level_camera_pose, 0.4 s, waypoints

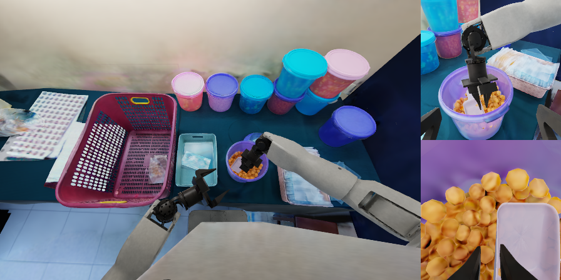R 184 797 227, -28 91 -32, -77 -2 64, 18. L 33 569 111, 85 20 49, 50 0 -86, 89. Base. Head 0 63. Camera 893, 0 90 44, 100 0 0
R546699307472591468423498564018 L508642278585520549550500414089 B500500500 E500500

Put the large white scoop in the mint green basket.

R545698307472591469423498564000
